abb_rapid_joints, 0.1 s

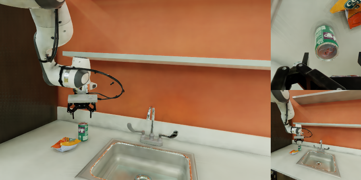R joints 5 28 8 -114 1 154 -26, 646 158 144, 19 11 -98, -57 82 -2, 83. Camera -81 -359 459, 95 28 -16, 29 -96 6
MoveAbsJ [5.4,27.7,7.7,-114.1,0.9,154.2,-25.7], vmax, fine, tool0;
g_MoveTo 83.4;

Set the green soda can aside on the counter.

MoveAbsJ [3.8,30.7,9.5,-110.8,2.3,154.4,-28.7], vmax, fine, tool0;
